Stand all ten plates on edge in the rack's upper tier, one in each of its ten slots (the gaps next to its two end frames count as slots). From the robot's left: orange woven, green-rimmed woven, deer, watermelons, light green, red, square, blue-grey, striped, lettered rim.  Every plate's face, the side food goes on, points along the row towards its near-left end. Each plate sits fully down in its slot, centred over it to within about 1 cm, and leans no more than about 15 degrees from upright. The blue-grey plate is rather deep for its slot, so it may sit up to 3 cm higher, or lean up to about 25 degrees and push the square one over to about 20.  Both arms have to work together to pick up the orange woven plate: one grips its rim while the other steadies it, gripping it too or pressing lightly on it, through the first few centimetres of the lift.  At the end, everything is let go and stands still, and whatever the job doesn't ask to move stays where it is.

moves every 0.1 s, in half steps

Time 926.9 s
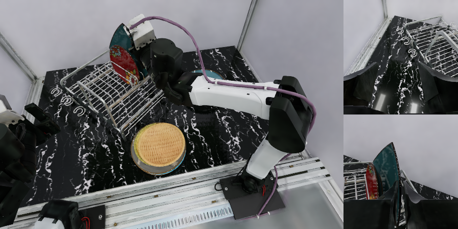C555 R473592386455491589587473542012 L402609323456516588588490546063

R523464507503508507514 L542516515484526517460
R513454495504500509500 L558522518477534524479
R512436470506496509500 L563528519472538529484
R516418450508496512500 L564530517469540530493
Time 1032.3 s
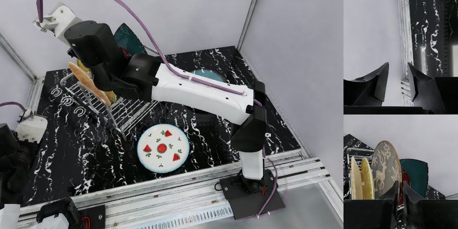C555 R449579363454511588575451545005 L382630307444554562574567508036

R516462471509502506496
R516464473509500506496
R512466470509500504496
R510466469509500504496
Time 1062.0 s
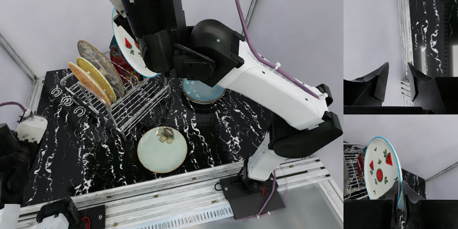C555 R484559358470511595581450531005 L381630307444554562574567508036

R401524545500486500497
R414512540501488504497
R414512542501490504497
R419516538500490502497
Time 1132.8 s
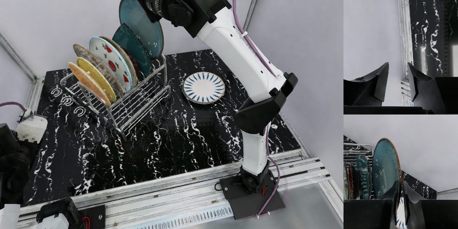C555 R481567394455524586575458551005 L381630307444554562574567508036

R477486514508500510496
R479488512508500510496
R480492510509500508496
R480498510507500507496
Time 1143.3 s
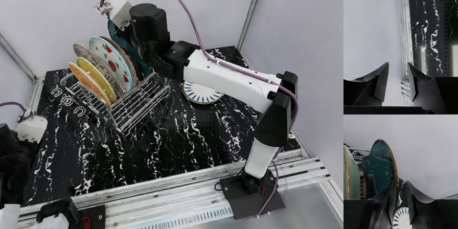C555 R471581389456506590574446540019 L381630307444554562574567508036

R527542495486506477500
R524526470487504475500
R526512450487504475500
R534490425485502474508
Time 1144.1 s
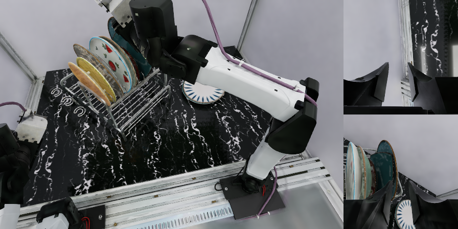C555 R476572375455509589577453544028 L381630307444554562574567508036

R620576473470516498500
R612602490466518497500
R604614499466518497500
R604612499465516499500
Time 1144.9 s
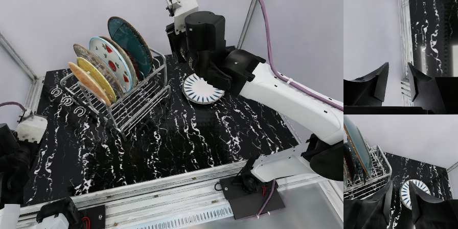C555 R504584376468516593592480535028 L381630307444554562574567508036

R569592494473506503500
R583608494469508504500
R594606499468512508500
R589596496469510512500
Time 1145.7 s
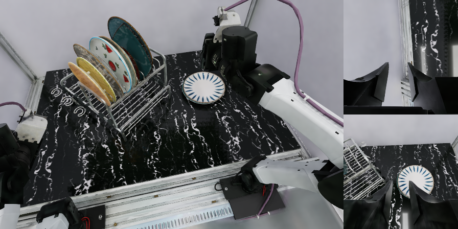C555 R529600381479524595598507520028 L381630307444554562574567508036

R570608496464508515500
R566608495466506518500
R563604492466506518500
R562604494465506519500
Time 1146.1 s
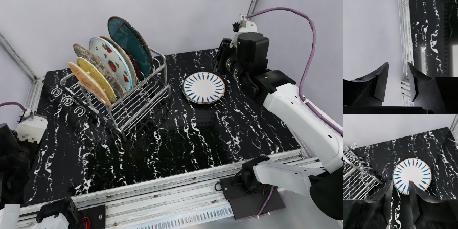C555 R540609385484530594597521510028 L381630307444554562574567508036

R560602496465506521500
R554600495465504521500
R554606497465504523500
R551612500462504525500
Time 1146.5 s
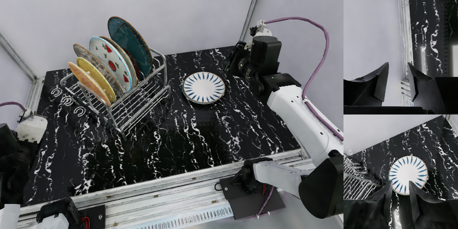C555 R551615388488533594594534500028 L381630307444554562574567508036

R545614499460504525500
R545618499460504527500
R543616499461504529500
R542612496464504527500
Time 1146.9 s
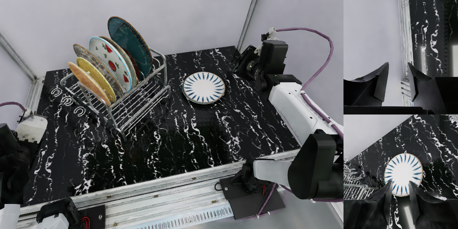C555 R561624393490540591588546490028 L381630307444554562574567508036

R541614498462506527500
R535616497463506529500
R533614497463506529500
R525622497466506528500
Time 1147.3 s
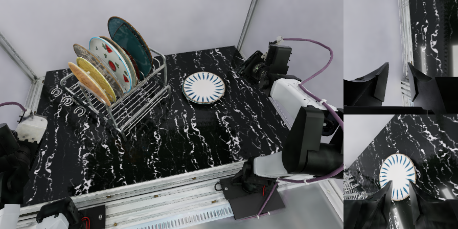C555 R569635398491546588580556479028 L381630307444554562574567508036

R515626495466504526500
R506622493469504524500
R501606486471502521500
R490592480477500514500
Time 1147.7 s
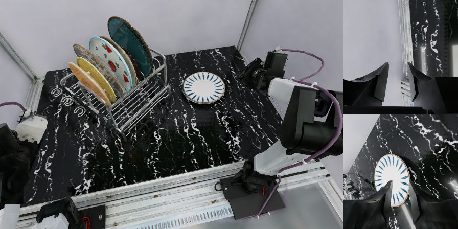C555 R572646402490551585573562471028 L381630307444554562574567508036

R481580474480496508500
R475580472480494506500
R477580471479494504500
R474578468479494502500
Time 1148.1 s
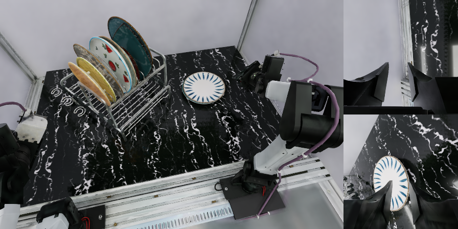C555 R572651404490550586571564471028 L381630307444554562574567508036

R477570465479494502500
R479566465479494502500
R482568466477496501500
R481572465478496500500
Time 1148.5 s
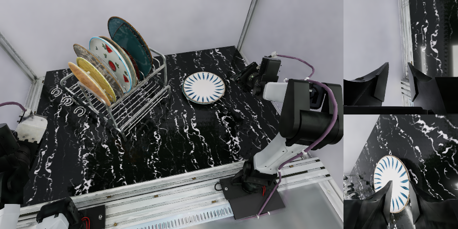C555 R570652405489549587570565473028 L381630307444554562574567508036

R479576461476496499500
R482572460476496499500
R488564461476496499500
R490560459476496499500
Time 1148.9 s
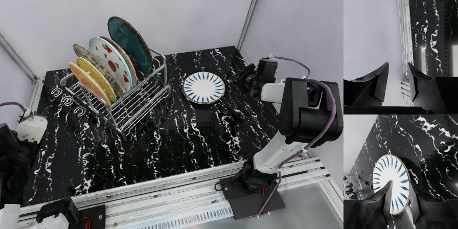C555 R569654405489548587570566473028 L381630307444554562574567508036

R490558459476496499500
R490560457474496499500
R490560457474496499500
R488562457474494499500
R488560457473494501500
R488560457473494501500
R488560457474494499500
R488560457474494499500
R488560457474494499500
R488560457473494501500
R488562457473494501500
R488560459473494501500
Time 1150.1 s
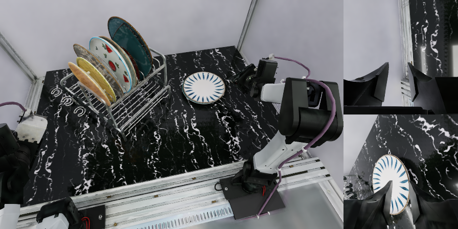C555 R569654405489549587570566472028 L381630307444554562574567508036

R490558459474496499500
R490556459476496499500
R490554459476496499500
R490554459476494499500
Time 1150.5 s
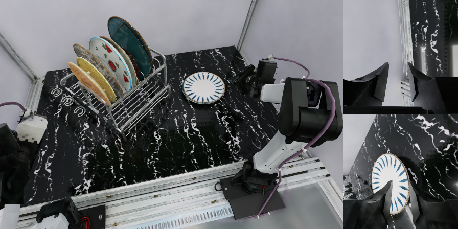C555 R569655405489549586570565472028 L381630307444554562574567508036

R492550462476496499500
R491550463476496499500
R491550463476496499500
R491550463478494500500
R491550463478496500500
R491550463478496500500
R491550463476496499500
R491550463476496499500
R491550463478496500500
R491550463478496500500
R491550463478496500500
R491550463476496499500
R491550463476496499500
R493546464478496500500
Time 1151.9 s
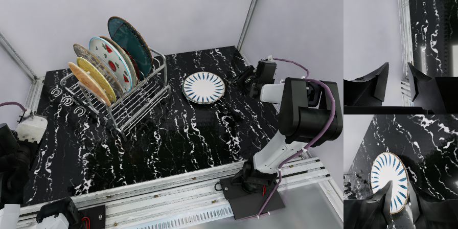C555 R568656404488550586570565471028 L381630307444554562574567508036

R494542468480496500500
R494542468480496500500
R494540468480496498500
R494540468480496498500
R494540470482496498500
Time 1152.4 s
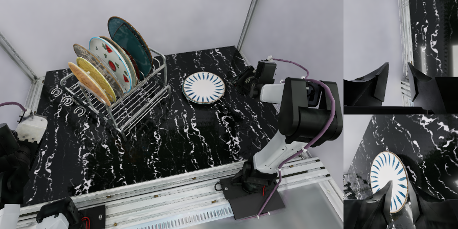C555 R568657404488551585570565471028 L381630307444554562574567508036

R494540470482496498500
R494538470482496498500
R496538471482496498500
R495536473482496498500
R495536473482496498500
R495536473482496498500
R493536472482496498500
R495536473482496498500
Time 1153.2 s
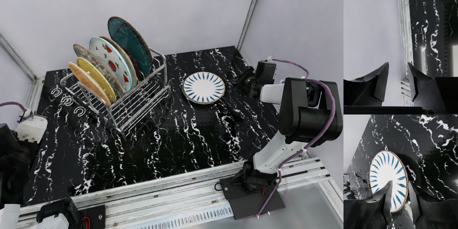C555 R568657403488552585570565470028 L381630307444554562574567508036

R495534473484496499500
R495532474486496499500
R495530476486496499500
R497530477486496499500
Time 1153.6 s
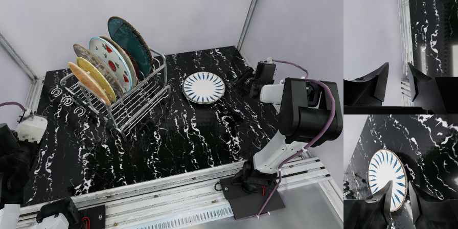C555 R568658403488553584570564469028 L381630307444554562574567508036

R496528479486496499500
R496528479486496499500
R496528479486496499500
R498528479486496497500
R498526479486496497500
R496526479486496497500
R496526479488498500500
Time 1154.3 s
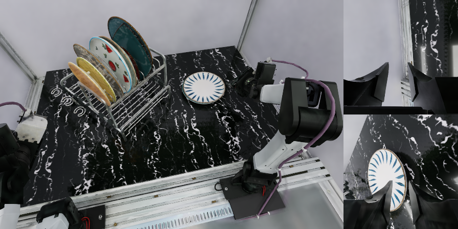C555 R568658402488553584570564469028 L381630307444554562574567508036

R496526481488498500500
R491528482490496498500
R487532483491496496500
R483534484493496496500
R482534486495496495500
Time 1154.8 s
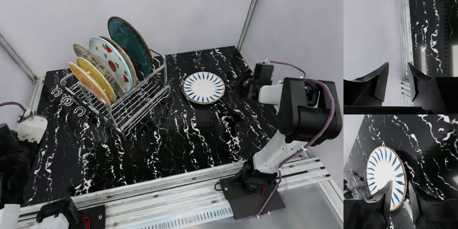C555 R566660402487554583571564470028 L381630307444554562574567508036

R486530489497498493500
R487526491499500494500
R493522493499500494500
R497518493
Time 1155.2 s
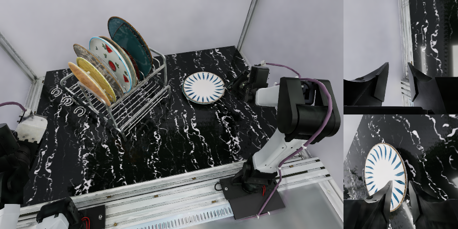C555 R564662402487553584572563471028 L381630307444554562574567508036

R502514492
R502514492495500497500
R500516490492500498500
R500516488492498498500
R500516488492498498500
R500516488492498498500
R500516488492498498500
R500518488492498498500
R500516490492498498500
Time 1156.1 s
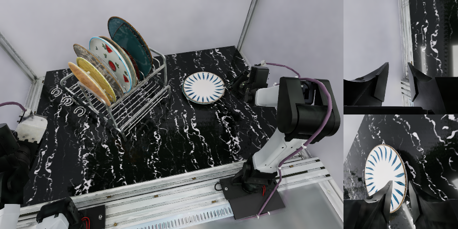C555 R564662402488552585573563472028 L381630307444554562574567508036

R500516490492500498500
R500516490492500498500
R500516490492500498500
R500514490494500499500
R500514490492500498500
R500514490492500498500
R500516490492500498500
R500514490494500499500
R500514490494500499500
R500514490494500499500
R500514490494500499500
R500514490494500499500
R500514490494500499500
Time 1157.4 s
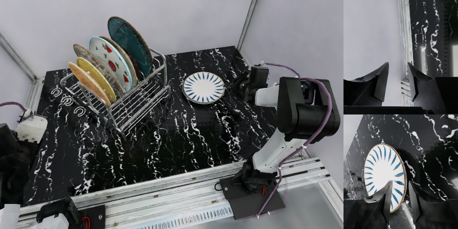C555 R564662402488553584573562471028 L381630307444554562574567508036

R500512492494500499500
R499510494
R499508496
R499506496
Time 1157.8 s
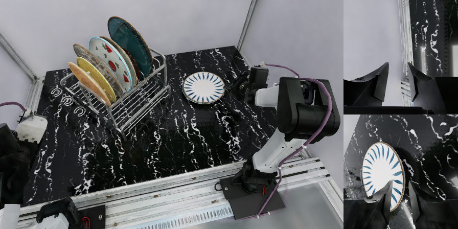C555 R564663401488554583573562470028 L381630307444554562574567508036

R498504498
R498504498
R498504498
R498504498
R498504498
R498504498
R498504498
R498504498
R498504498
R496508499
R494512501
R489516504
R489516506
R490508508
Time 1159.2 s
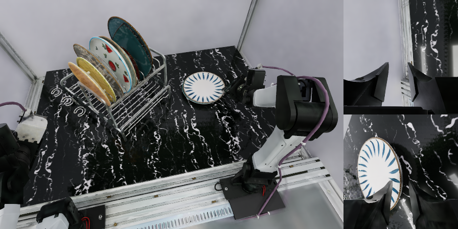C555 R563667400488557581574560469028 L381630307444554562574567508036

R494500511
R498492512506502501500
R500488512508502502500
R500488510506502501500
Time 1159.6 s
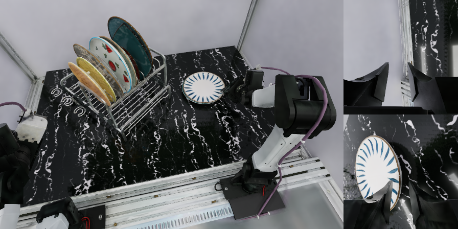C555 R562668400488557581574560469028 L381630307444554562574567508036

R500488510506500501500
R500488510506500501500
R500488510506500501500
R500488510506500501500
R500488510506500501500
R500488510506500501500
R500488510506500501500
R500490508
R501490506
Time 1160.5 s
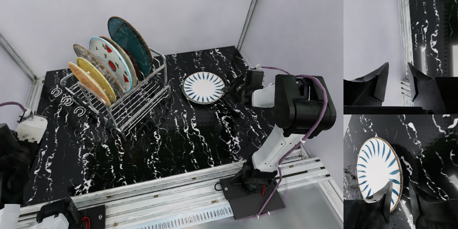C555 R562668401488556582574560469028 L381630307444554562574567508036

R499492506
R499494504
R499494504
R499494504
R499494504
R499494504
R499494504
R499494504
R499494504
R499494504
R499494504
R499494504
R499494504
R499496504502502502487
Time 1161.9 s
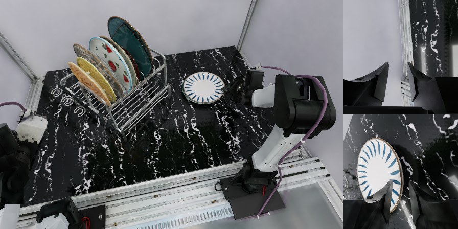C555 R562667401488556582574560470027 L381630307444554562574567508036

R501496504502502500487
R502496502502502500490
R500496502
hold
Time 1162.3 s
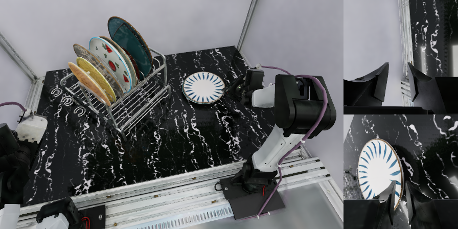C555 R563667401488555583574560470016 L381630307444554562574567508036

hold
R498504500
R498508500
R498510500
R496514499
R494514499
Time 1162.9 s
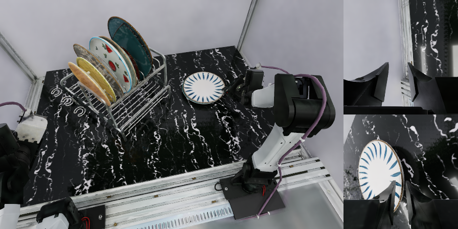C555 R562667402488554583574561471016 L381630307444554562574567508036

R495514497
R495514497
R496514497
R496512497
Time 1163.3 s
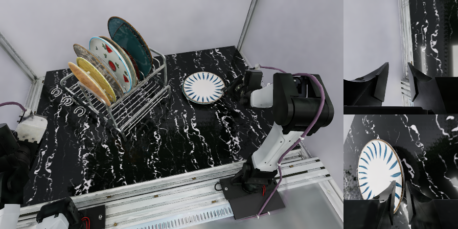C555 R562668403488554583574561471016 L381630307444554562574567508036

R497512495
R497510495
R499508494
R499508494
R499508494
R499508494
R499508494
R499508494
R499508494
R499508494
R499508496
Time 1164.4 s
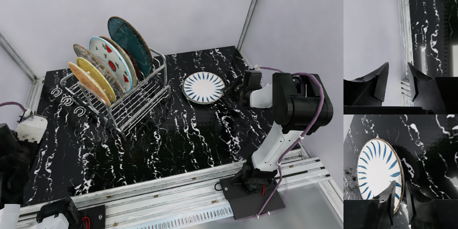C555 R561669402488554583574561471016 L381630307444554562574567508036

R499506496
R500504498
hold
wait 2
R502504498500500500485
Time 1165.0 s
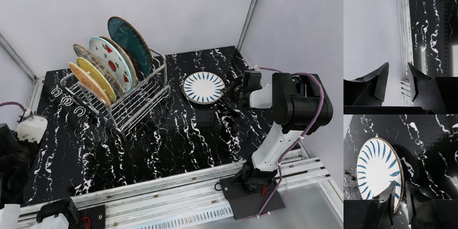C555 R561669402488555583574561470013 L381630307444554562574567508036

R502504498500500500485
R504504499500498500491
R504504499500498502494
R504504499500498502494
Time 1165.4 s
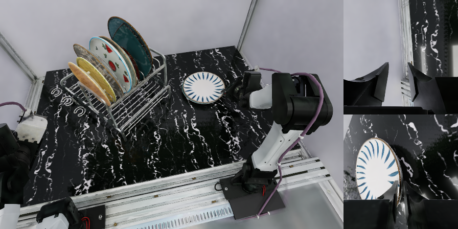C555 R561670402489554583573561470007 L381630307444554562574567508036

R504504499500498500494
R500504498
R500504498
R502504498
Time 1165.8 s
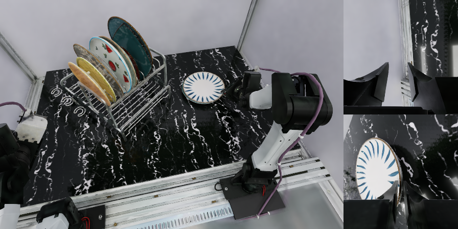C555 R561670402489554583573561470007 L381630307444554562574567508036

R504504499
R504504499
R502504498
R502502498
R502504498
R504504499
R502504498
R504502499
R502504498
R504502499
R502504498
R504502499
R503504496
R505504497
R502502498
R502504498
R502502498
R503504496
R505504497
R502504498
R507492497
R507482495
R507460497495498493494
R505438497493498486494
R502414500489498475494
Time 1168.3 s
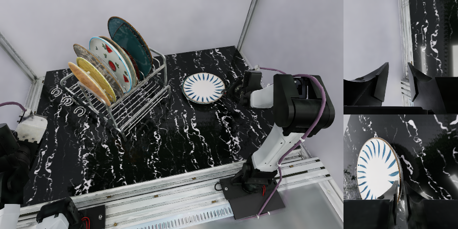C555 R561668401489557581574559468007 L381630307444554562574567508036

R502396509489498465494
R496388511488498457495
R496386511486498450495
R496394507484500448495
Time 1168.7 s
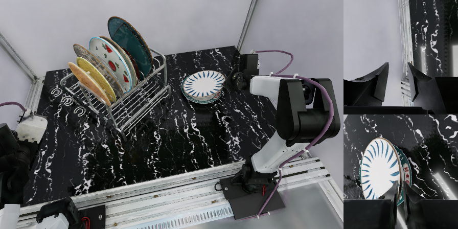C555 R559656403499565576584543466006 L381630307444554562574567508036

R499400504483500445496
R501404496483500443496
R504408493483500443496
R497396483489492443496
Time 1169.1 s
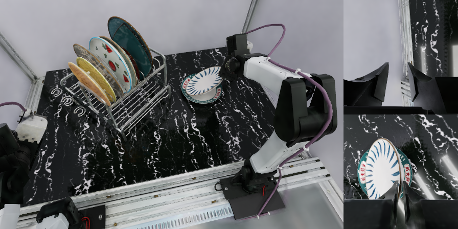C555 R556644403513569571592518465005 L381630307444554562574567508036

R489376475499486447496
R485354464510478451496
R479332461521474459496
R492350470522480472496
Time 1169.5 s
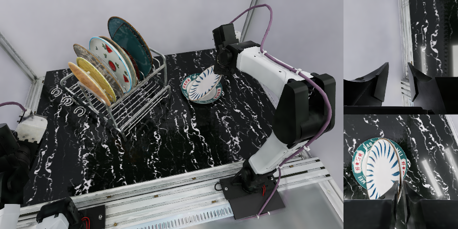C555 R550635398519569569597495478005 L381630307444554562574567508036

R490328469533478478496
R500352488533488488496
R491336482537482487496
R494356489534488493496
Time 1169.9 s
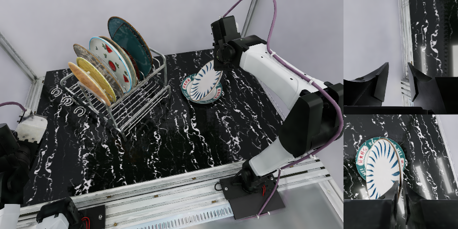C555 R548624394517565574599488488005 L381630307444554562574567508036

R486336479541480490496
R493354486538486495496
R487334475542480492496
R495352485538486495496
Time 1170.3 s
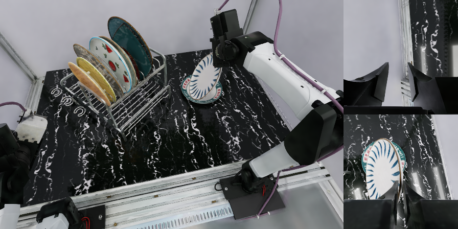C555 R544615391512560579599483499005 L381630307444554562574567508036

R485336474542480492496
R494358480539486498496
R488342471542480494496
R496358479539486500496
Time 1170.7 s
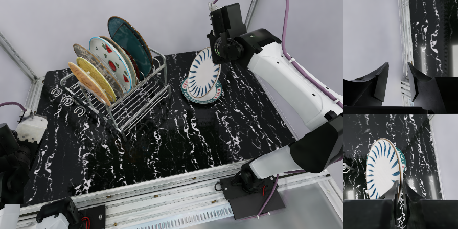C555 R540606387505555583597478508005 L381630307444554562574567508036

R488342471544480497496
R479330461548474495496
R486346467543480499496
R484338460546476497496
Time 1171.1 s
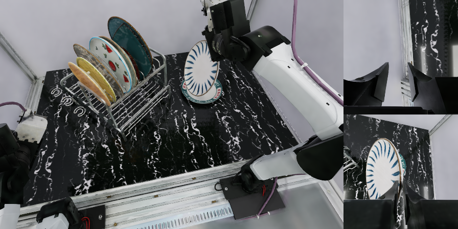C555 R535597383496548588594471520005 L381630307444554562574567508036

R486336456547474497496
R493358464543480499496
R484354456545474499496
R483348454547472499496
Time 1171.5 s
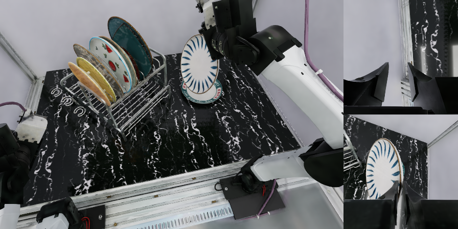C555 R531589378487542590588463530005 L381630307444554562574567508036

R489360465544478503496
R479348463546472503496
R473338462548470504496
R480348469545476507496
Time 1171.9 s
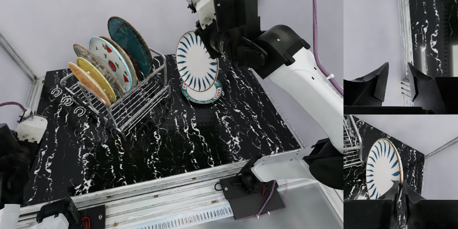C555 R526582374477536590580454539005 L381630307444554562574567508036

R459338479545474509496
R448336494544474507496
R459352500539480510496
R463372509534486513496
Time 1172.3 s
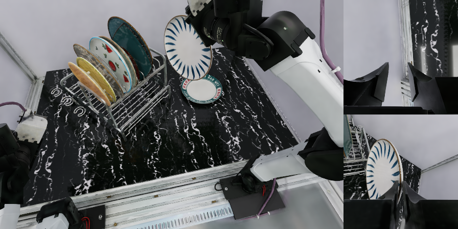C555 R517570373467528590573448543005 L381630307444554562574567508036

R479400512526492513496
R487402516524498513496
R487400514523498517496
R494402507525498517496
